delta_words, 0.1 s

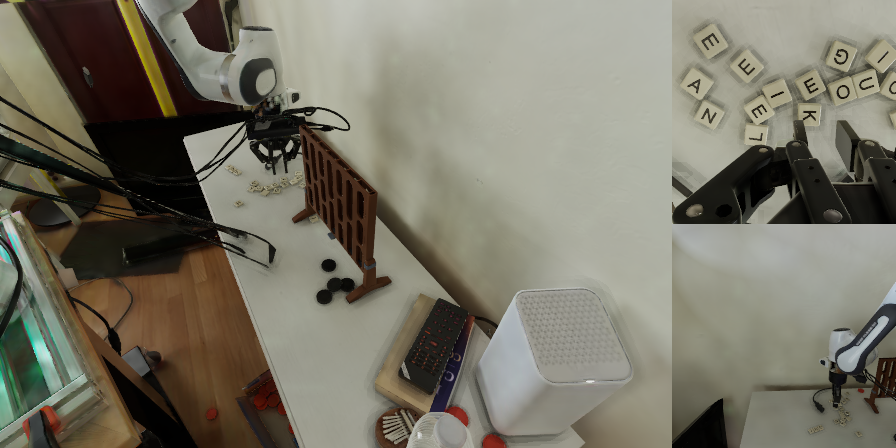R -172 531 780, -1 100 -1, -98 -1 -22, 29. Camera 568, -2 69 72, 100 3 0

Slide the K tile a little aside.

R right 4 down 12 away 2 cw 2 open 1
